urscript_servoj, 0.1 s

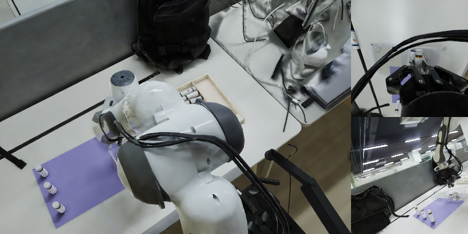R joints -10 24 1 -125 2 148 -101, 550 -87 98, -1 1 -100, -100 1 1, 22. Camera 37 102 1117, 41 -30 -86, -59 -81 0
servoj([-0.1745, 0.4127, 0.0195, -2.1842, 0.0312, 2.5879, -1.7562])
rq_move(185)

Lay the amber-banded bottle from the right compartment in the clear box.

servoj([-0.1272, 0.3944, 0.0319, -2.2300, 0.0203, 2.6241, -1.7057])
rq_move(254)
